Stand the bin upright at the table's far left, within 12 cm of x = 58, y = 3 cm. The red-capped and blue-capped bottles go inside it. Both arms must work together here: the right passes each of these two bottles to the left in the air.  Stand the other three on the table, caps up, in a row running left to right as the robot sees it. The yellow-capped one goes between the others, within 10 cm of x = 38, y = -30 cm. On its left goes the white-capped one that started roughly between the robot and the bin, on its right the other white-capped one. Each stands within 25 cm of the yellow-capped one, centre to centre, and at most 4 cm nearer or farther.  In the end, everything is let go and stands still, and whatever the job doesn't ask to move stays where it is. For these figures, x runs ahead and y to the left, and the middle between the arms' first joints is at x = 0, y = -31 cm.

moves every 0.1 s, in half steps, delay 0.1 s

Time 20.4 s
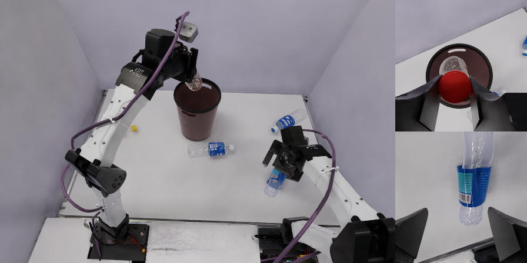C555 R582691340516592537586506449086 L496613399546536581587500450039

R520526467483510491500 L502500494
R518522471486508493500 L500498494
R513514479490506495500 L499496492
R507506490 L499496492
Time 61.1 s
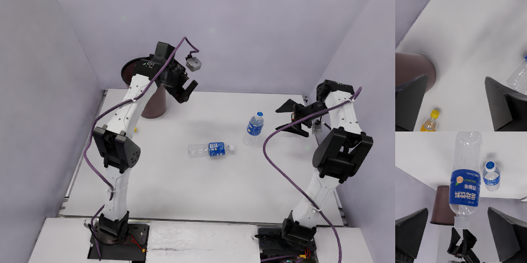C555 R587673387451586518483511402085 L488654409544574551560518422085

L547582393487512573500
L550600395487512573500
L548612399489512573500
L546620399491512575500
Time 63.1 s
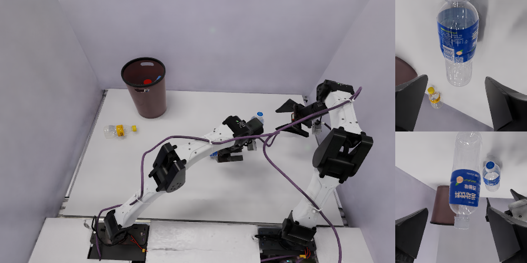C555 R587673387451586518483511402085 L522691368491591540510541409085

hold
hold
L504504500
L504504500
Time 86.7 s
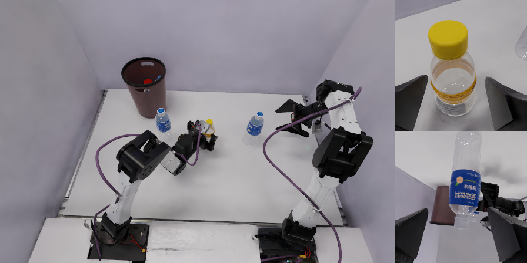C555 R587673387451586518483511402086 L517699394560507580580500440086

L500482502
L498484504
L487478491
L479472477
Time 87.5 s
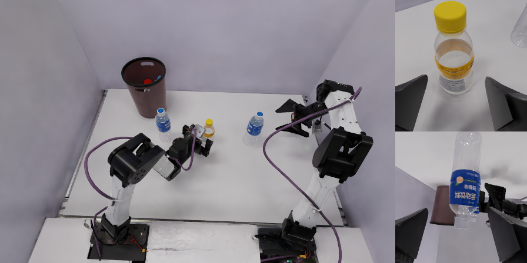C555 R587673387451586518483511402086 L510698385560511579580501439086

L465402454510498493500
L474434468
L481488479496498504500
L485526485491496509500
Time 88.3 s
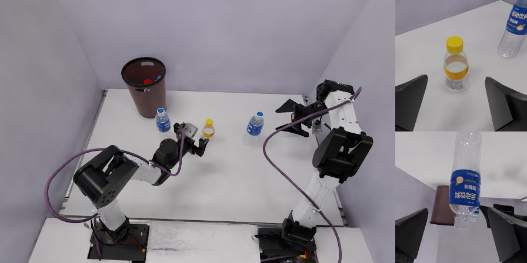C555 R587673387451586518483511402086 L505680378561503579579500439086

L490514493
L494504496
L496496500
L498494500
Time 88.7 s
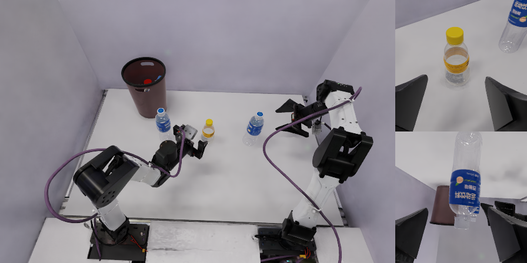C555 R587673387451586518483511402086 L504683377561506579579500439086

L498494500
hold
hold
hold
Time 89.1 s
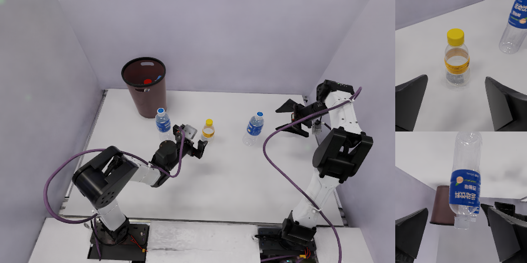C555 R587673387451586518483511402086 L504682377560505580580500440086

hold
hold
hold
hold
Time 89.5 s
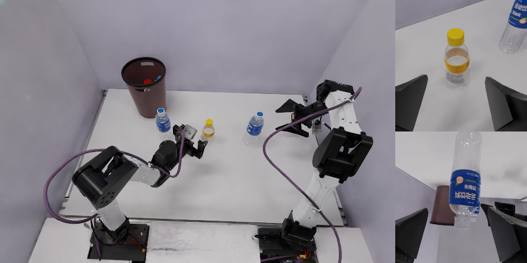C555 R587673387451586518483511402086 L504682376560505580580500440086

hold
hold
hold
hold
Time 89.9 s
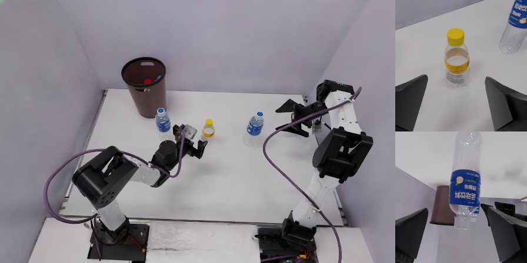C555 R587673387451586518483511402086 L504682376560505580580500440086

hold
hold
hold
hold
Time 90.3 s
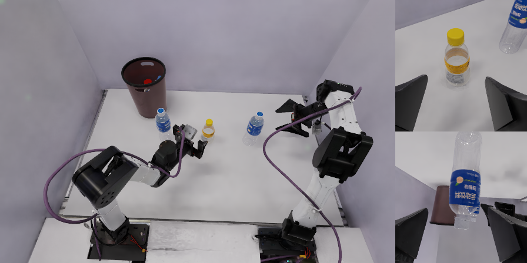C555 R587673387451586518483511402086 L504682376560505580580500440086

done
